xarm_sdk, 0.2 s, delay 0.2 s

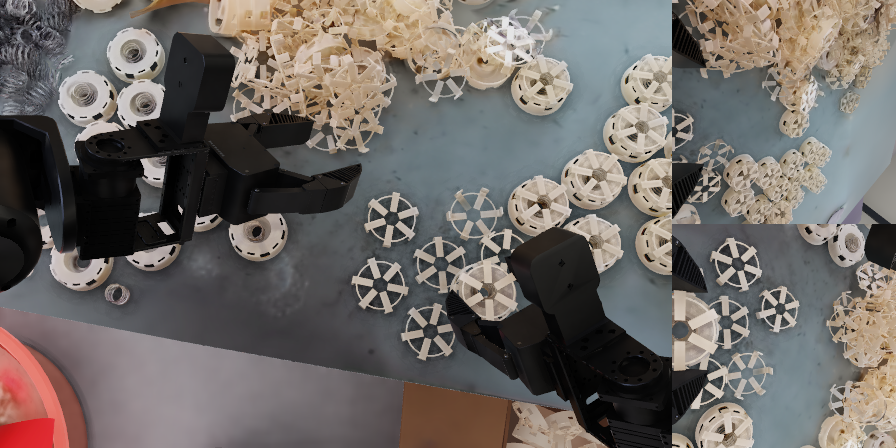R 374 -134 82, 44 38 -82, 64 -76 -1, 62. L 472 38 123, 47 -69 -56, -59 -71 38, 76. Camera 258 1 745, 22 4 -97, 17 -98 0
right.set_servo_cartesian([373.7, -133.5, 81.8, -179.5, -35.3, 39.9])
right.set_gripper_position(562)
left.set_servo_cartesian([472.2, 38.2, 122.5, 145.5, -47.5, -12.8])
left.set_gripper_position(685)

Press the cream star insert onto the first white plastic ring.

right.set_servo_cartesian([364.7, -248.4, 70.0, -180.3, -34.9, 38.9])
right.set_gripper_position(449)
left.set_servo_cartesian([482.8, -78.9, 74.1, 170.9, -47.3, -37.4])
left.set_gripper_position(681)
